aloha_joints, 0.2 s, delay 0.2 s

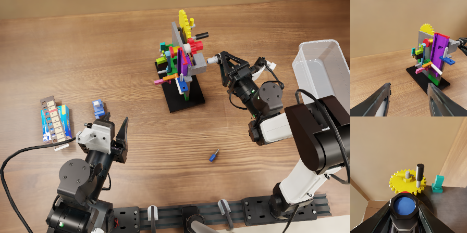R joints 11 102 25 82 -16 90, 407 -122 188, 89 45 8, 7 3 -100, 28. L joints -19 9 18 -18 0 0, 217 172 246, 93 -33 -14, -33 -94 0, 44. Camera -41 47 891, 37 -2 -93, -8 -100 -1
[-0.339, 0.150, 0.322, -0.306, -0.003, 0.002, 0.46, 0.188, 1.789, 0.434, 1.438, -0.277, 1.570, 0.29]

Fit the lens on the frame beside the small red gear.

[-0.339, 0.150, 0.322, -0.306, -0.003, 0.002, 0.47, 0.187, 1.791, 0.446, 1.441, -0.280, 1.570, 0.00]
